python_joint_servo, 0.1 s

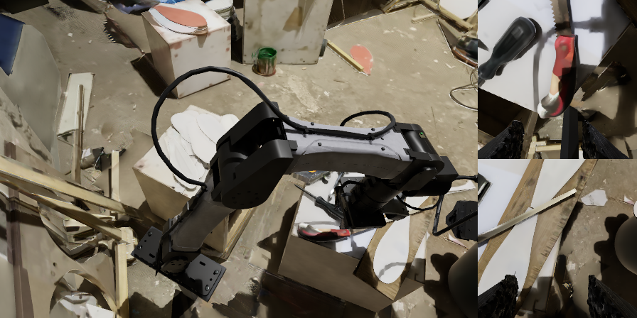R joints -14 76 62 -53 -14 -29, 304 -260 151, 43 15 -89, 31 -95 -1, 50. L joints -54 118 103 -82 -5 1, 230 -55 102, 1 15 -99, -82 -56 -9, 42. Camera -124 4 704, 51 28 -81, 48 -87 0
right.servo_j([-0.239, 1.323, 1.086, -0.925, -0.251, -0.511])
right.gripper.move(0.050)
left.servo_j([-0.946, 2.059, 1.801, -1.432, -0.091, 0.014])
left.gripper.move(0.042)

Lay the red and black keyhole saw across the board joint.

right.gripper.move(0.051)
left.servo_j([-0.949, 2.065, 1.794, -1.432, -0.083, 0.010])
